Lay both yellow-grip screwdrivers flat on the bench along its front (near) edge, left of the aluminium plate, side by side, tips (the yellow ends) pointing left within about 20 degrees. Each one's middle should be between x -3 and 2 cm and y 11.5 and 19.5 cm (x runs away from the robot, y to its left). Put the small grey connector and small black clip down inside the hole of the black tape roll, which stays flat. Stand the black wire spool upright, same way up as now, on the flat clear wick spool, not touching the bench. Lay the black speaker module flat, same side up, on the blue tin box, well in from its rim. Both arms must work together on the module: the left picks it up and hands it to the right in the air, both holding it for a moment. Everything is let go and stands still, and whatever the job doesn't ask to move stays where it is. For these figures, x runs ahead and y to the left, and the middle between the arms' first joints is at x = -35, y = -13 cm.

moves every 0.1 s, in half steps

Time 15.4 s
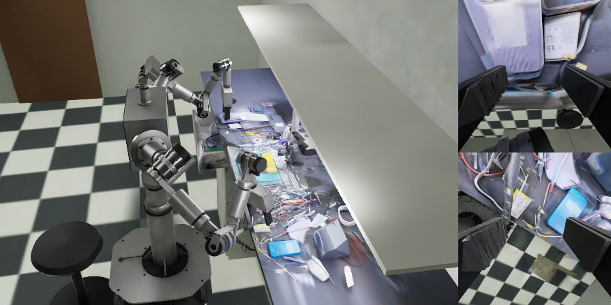C534 R527779543524597507569488428072e494761499 L493792765498600499514499401072e461775781

L510498492500498498500
L517496479500496496500
L534492460501494490500e516484503
L549490445503492486500e524478501
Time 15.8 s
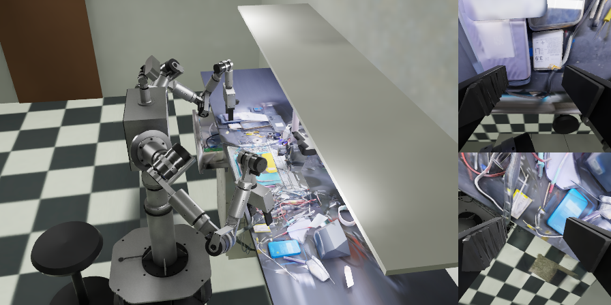C534 R527779543524597507569488428072e494761499 L499791759503600500518500402072e464773780

L555490443505490486500
L561488435505488484500
L561486433505490484500
L559486433503490484500e536480466
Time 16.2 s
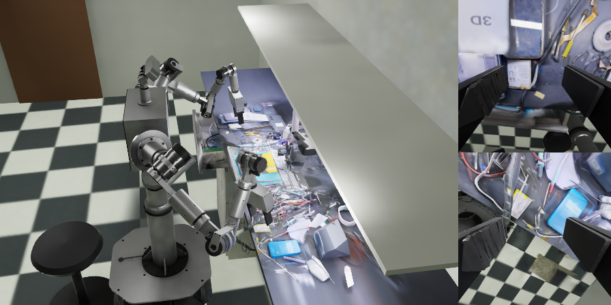C534 R527779543524597507569488428072e494761499 L512789746515599505527501404072e472770773

L555488437503490484500e532480466
L553488443503490486500
L538490456501494490500
L522492469502498494500
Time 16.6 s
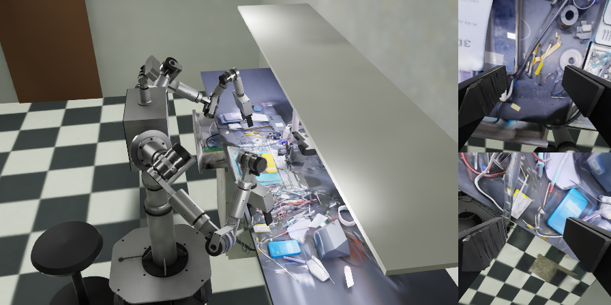C534 R527779543524597507569488428072e494761499 L522787737523597508533500406072e477767767

L509496484
L500498492
L498498494
L500498496
L500498496
L498498496
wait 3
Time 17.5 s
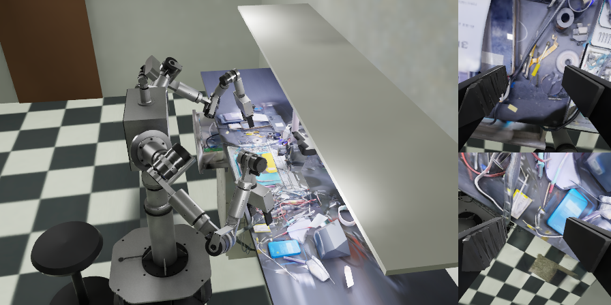C534 R527779543524597507569488428072e494761499 L523787735524597509534501406072e478766766

L508510498498508504460
L518518497499518510460
L532534498499534522467
L548548496497548530477
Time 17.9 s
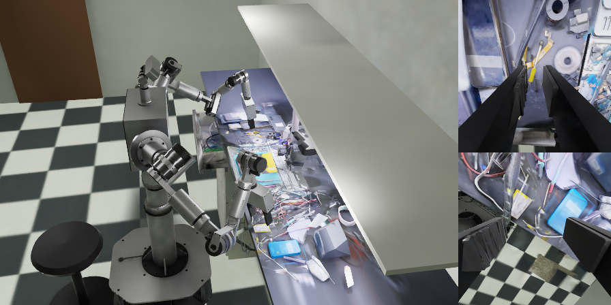C534 R527779543524597507569488428072e494761499 L529793734513599504513502401017e479764767

L544546498497542526493
L536542498497536522500
L520528499499520512500
L508514502500506504500
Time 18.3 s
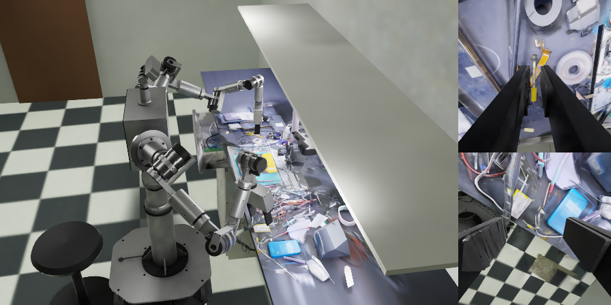C534 R527779543524597507569488428072e494761499 L535800734500600500491500400014e483759767

L502508500
hold
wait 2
L500502500
L500504500
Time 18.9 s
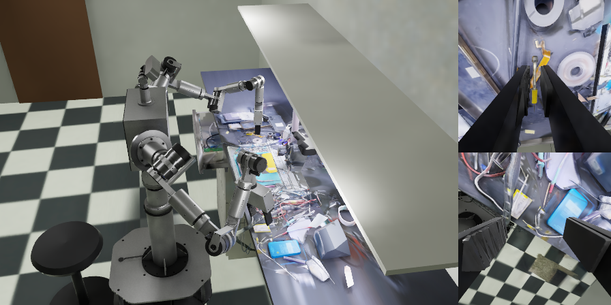C534 R527779543524597507569488428072e494761499 L535801734500600500491500400013e483759766

L500504500
L500504500
L500506500
L500506500
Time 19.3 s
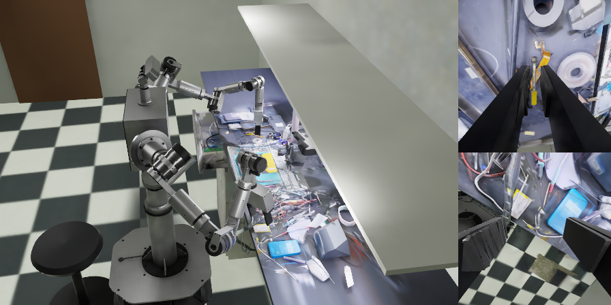C534 R527779543524597507569488428072e494761499 L535802734500600500490500400013e483759767

L500504500
L500504500
L500506500500502500500
L500506500
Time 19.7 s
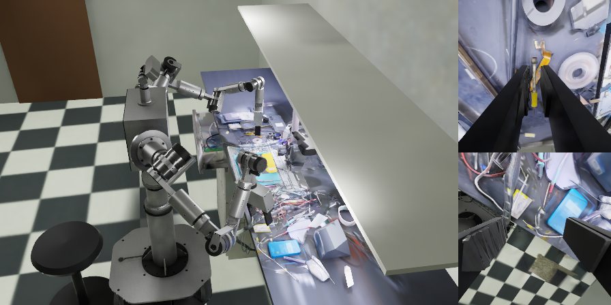C534 R527779543524597507569488428072e494761499 L536803734500600500490500401013e482759767

L500504500
hold
L500504500
L500506500
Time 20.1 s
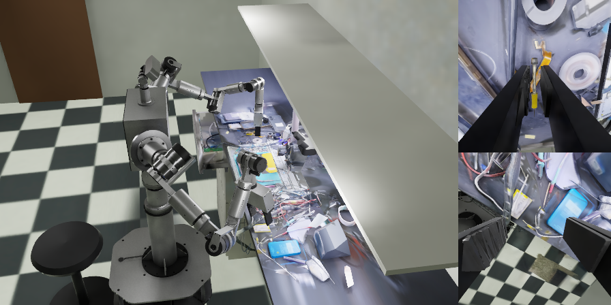C534 R527779543524597507569488428072e494761499 L536803734500600500490500401013e482760767

L500504500
L500504500
L500506500
L500504500
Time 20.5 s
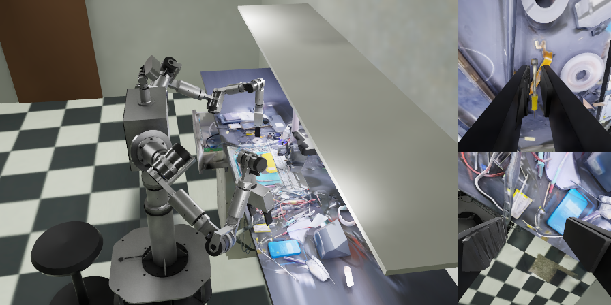C534 R527779543524597507569488428072e494761499 L536804734500600500490500401013e482760767

L500504500
L500506500
L498506500
L500500500
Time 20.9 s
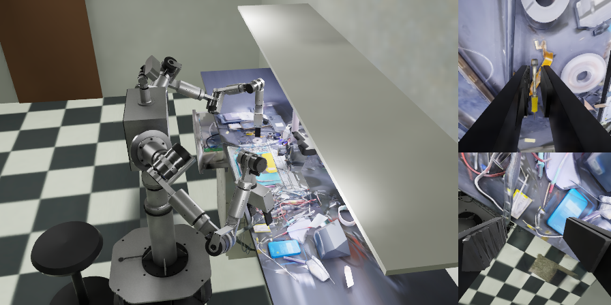C534 R527779543524597507569488428072e494761499 L536805734500600500490500401013e482760767

hold
L498500500
hold
hold
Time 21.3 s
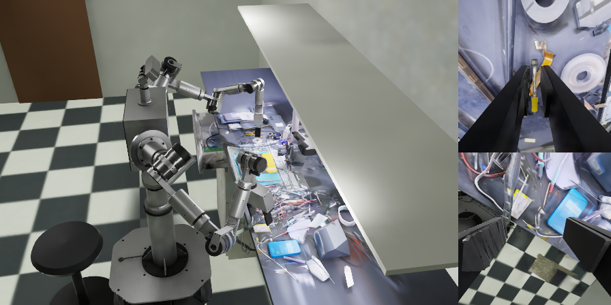C534 R527779543524597507569488428072e494761499 L536805734501600500490500401013e482760767

hold
hold
L500500500500500500492
L500500500500500500492
hold
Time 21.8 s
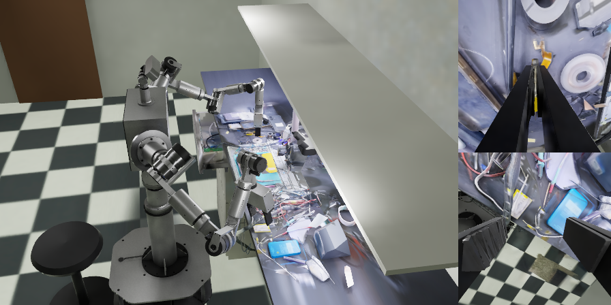C534 R527779543524597507569488428072e494761499 L536805734501600500490500401003e482760767

hold
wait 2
L500494500
L498488500
L496476500
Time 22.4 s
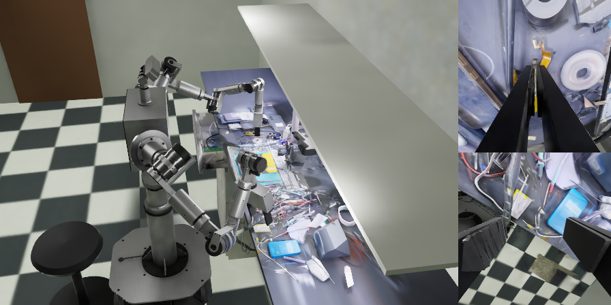C534 R527779543524597507569488428072e494761499 L535804734500600501489501401003e482760767

L494466500
L496472500
L498482500
L498492500
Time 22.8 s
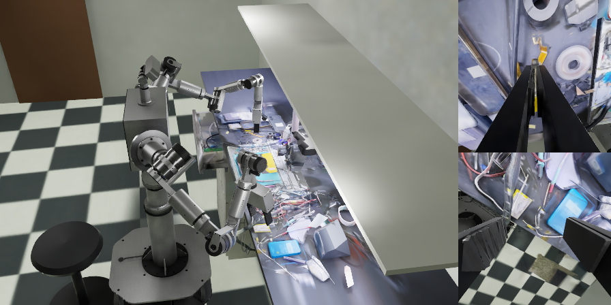C534 R527779543524597507569488428072e494761499 L534799734500600501489501401003e483758767

hold
hold
hold
L490500495500512500500
L475502489500526500500
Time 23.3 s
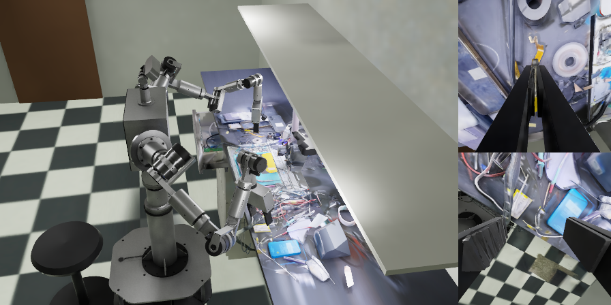C534 R527779543524597507569488428072e494761499 L532798733500600500483500402003e482759767

L453502478500550500500
L432504471500570500500
L424506470500578500500
L422506468500580500500
